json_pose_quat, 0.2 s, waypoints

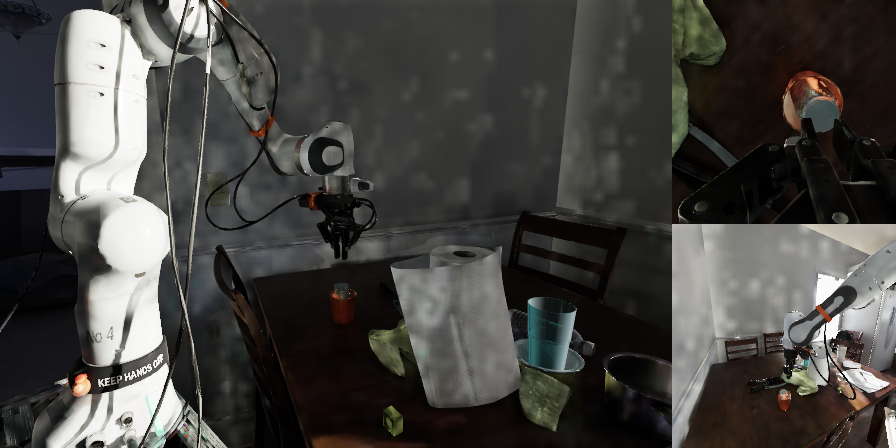R 544 41 210, 2 0 -100, -25 97 -1, 20. Camera -129 -614 497, 69 69 -21, 70 -71 -2
{"arm": {"position": [0.544, 0.041, 0.210], "rotation": [0.009, -0.128, 0.992, -0.002], "gripper": 0.020}}

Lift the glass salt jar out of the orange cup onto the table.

{"arm": {"position": [0.557, 0.052, 0.180], "rotation": [0.004, -0.123, 0.992, -0.001], "gripper": 0.061}}
